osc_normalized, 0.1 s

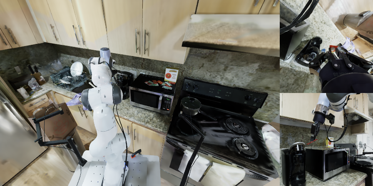R 622 178 386, 29 12 -95, -40 92 -1, 25. Camera -406 -220 956, 82 7 -57, 8 -100 0

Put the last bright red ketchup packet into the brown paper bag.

[-0.040, 0.183, 0.004, -0.001, -0.004, 0.059, 0.99]
